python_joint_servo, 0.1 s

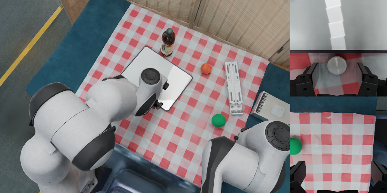R joints 0 -41 1 -154 -1 112 44, 326 -253 301, -1 -2 -100, -100 -2 1, 85. L joints -36 15 16 -146 -12 160 -44, 427 115 31, -1 0 -100, -18 -98 0, 50. Camera 116 -18 1188, 27 13 -95, 45 -89 0
right.servo_j([-0.002, -0.718, 0.010, -2.686, -0.016, 1.959, 0.774])
right.gripper.move(0.085)
left.servo_j([-0.623, 0.262, 0.280, -2.556, -0.206, 2.795, -0.765])
left.gripper.move(0.050)

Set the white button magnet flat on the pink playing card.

left.servo_j([-0.612, 0.283, 0.267, -2.550, -0.225, 2.811, -0.747])
